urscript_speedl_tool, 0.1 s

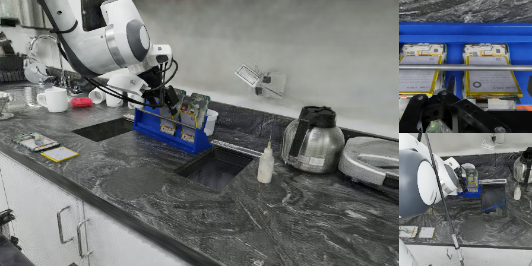R -97 222 799, 31 87 38, -77 0 63, 88. Camera 324, 2 34 94, 100 -7 0

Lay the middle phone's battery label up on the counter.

speedl(in_tool([0.004, -0.002, 0.000, 0.00, 0.00, 0.00]), a=5)
rq_move(0)
